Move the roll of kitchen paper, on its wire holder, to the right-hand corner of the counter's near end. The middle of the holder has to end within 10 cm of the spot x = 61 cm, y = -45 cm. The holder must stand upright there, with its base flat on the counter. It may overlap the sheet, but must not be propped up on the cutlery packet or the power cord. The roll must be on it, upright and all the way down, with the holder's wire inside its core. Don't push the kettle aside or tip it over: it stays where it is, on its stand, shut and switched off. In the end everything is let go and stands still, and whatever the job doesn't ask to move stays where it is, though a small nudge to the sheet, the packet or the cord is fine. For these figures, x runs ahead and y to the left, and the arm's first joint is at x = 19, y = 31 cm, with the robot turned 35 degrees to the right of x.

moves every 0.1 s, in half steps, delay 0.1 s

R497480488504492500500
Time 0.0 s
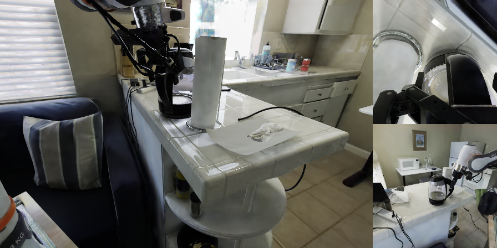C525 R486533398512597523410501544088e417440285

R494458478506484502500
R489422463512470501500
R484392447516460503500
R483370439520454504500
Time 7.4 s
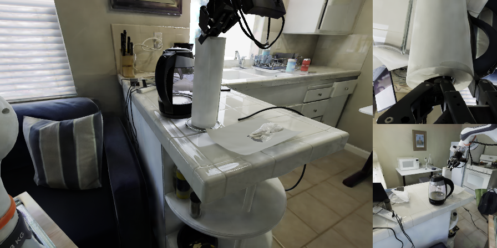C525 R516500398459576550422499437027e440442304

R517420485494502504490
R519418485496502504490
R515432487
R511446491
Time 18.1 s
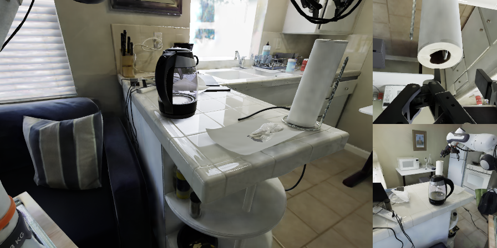C525 R603483401548577543438495578050e461463337

done
